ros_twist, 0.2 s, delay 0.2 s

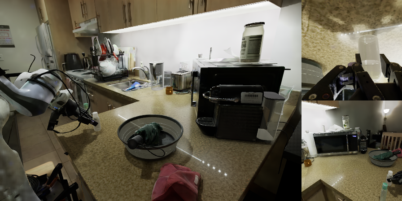R 343 200 55, 67 -18 -72, 26 97 0, 35. Camera 98 -512 400, 62 71 -33, 74 -67 -4

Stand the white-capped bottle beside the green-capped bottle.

twist: {linear: {x: 0.001, y: 0.003, z: -0.007}, angular: {x: 0.00, y: 0.00, z: 0.00}}
gripper: {position: 0.000}
